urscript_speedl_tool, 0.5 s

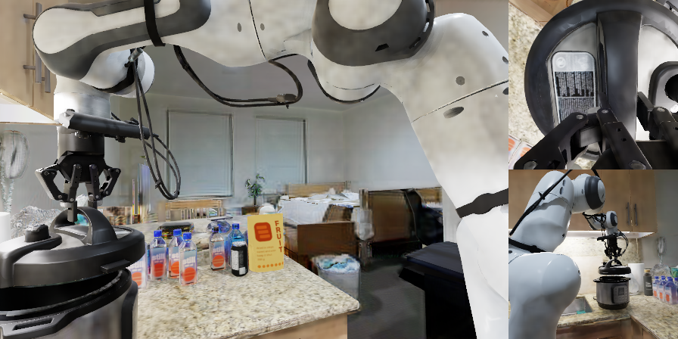R -327 73 475, -2 100 2, -53 1 -85, 30. Camera 396, 0 -1 100, 100 2 0

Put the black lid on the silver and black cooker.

speedl(in_tool([-0.010, 0.031, 0.024, 0.00, 0.00, 0.00]), a=5)
rq_move(255)
